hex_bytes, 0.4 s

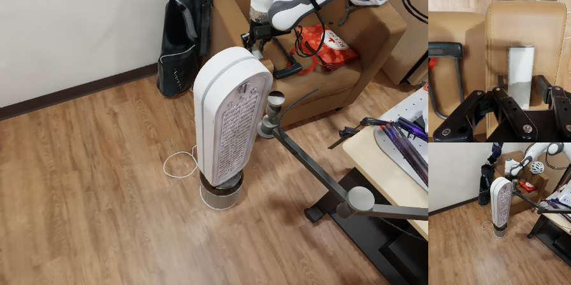R 176 929 900, 1 100 0, -93 0 -38, 48. Camera 946, 1 89 45, 100 -1 0

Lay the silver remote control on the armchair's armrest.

8137EE72481A80D7FF580
